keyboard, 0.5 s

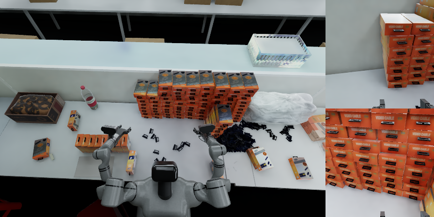R 276 1133 556, -11 67 73, 99 -1 16, 66. L -273 1127 562, 21 58 79, 97 -3 -23, 66. Camera 1395, 0 84 54, 100 0 0

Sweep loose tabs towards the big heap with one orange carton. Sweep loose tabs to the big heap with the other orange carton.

R> d50 f55 s120 k11 e1 l1 L> d18 f35 s113 k28 q4 j5
